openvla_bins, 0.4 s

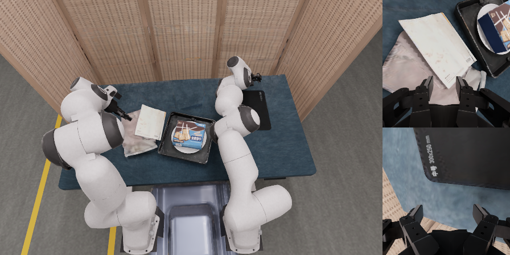R 400 -291 1455, 55 18 82, -84 14 53, 77. L -355 -59 1239, 49 42 76, 64 42 -64, 36. Camera 1209, -2 -47 -88

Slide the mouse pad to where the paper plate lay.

129 127 128 128 129 128 229 128 128 128 128 128 128 108
